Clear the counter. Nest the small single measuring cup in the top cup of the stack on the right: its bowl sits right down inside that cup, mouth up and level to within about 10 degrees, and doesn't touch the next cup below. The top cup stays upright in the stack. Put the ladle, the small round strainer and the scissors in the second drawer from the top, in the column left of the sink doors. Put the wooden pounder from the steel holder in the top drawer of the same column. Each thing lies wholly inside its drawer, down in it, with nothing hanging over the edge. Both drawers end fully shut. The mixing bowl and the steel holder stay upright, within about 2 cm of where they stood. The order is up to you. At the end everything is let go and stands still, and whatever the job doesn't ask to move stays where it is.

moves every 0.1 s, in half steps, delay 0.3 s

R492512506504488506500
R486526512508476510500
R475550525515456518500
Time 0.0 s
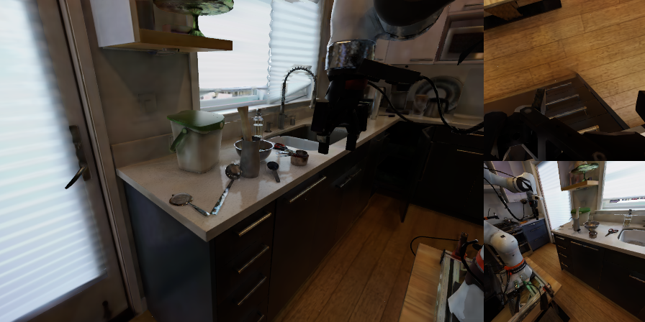C521 R553542368498599485414491450088e660470320

R467570533523438523500
R461586543529424527493
R459594547535416527493
R459596549539412525481
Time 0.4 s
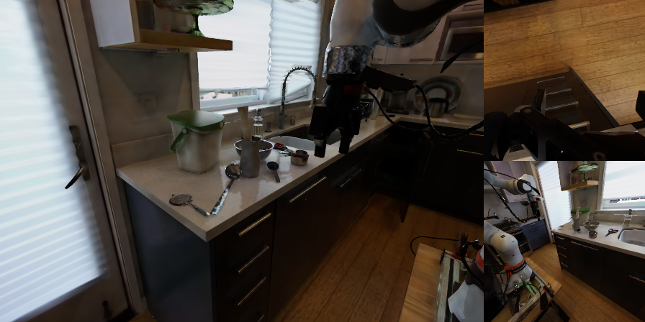C521 R550545370494599489422488439088e660470321

R457598549543412523487
R455596549545410521472
R453596549547410519482
R451598549548412517465
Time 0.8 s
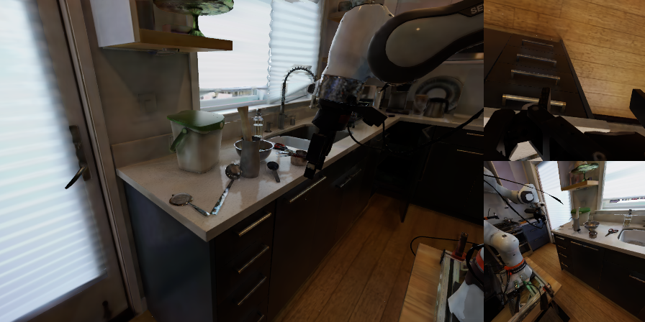C521 R543559377482598500453491412074e660470324

R449600549550412515474
R445604550554414512474
R439606550554414512484
R433614552556416510492
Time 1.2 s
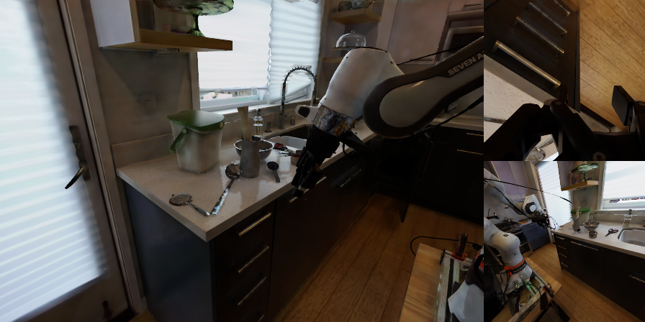C521 R536573384468594512495511401044e654468331

R428620554558418508500
R420628556558426506500
R414632556556432504500
R415614550542450503500
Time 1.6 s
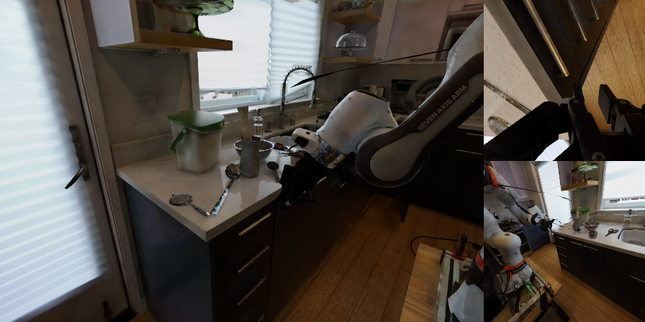C521 R528588391454586521533539414022e638467342

R421596544530466501500
R439560532518480501500
R455526521512488502500
R470504513508492502500
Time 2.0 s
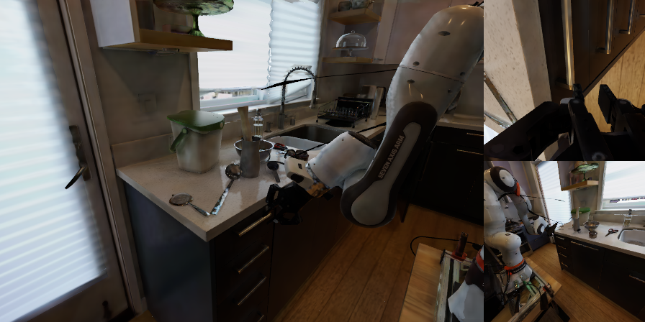C521 R520605397445579526554558438022e613474354

R480492509506494502500
R486488506504494502500
R490490506504494502500
R492492504
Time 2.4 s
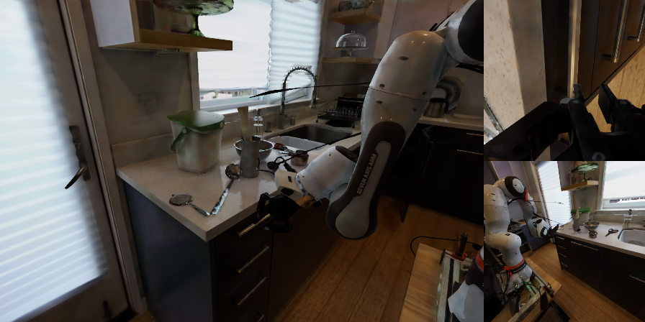C521 R515612400444578527557560444022e602480359

R496496504
hold
hold
hold
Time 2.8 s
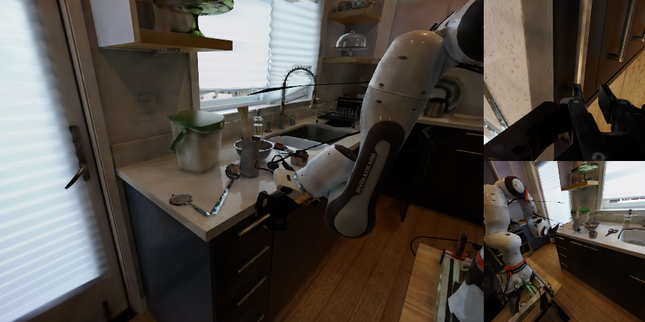C521 R513611401443577527557562446022e602480359

hold
R490514506
R480526513
R467542519
